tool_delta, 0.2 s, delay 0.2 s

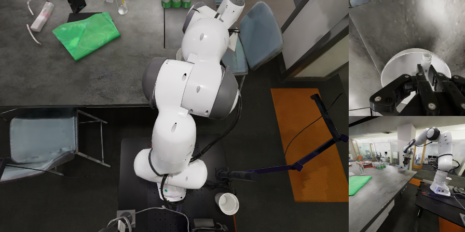R 160 790 608, -17 98 6, -25 1 -97, 15. Camera 903, 0 95 31, 100 0 0

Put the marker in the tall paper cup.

R525551467503507529485
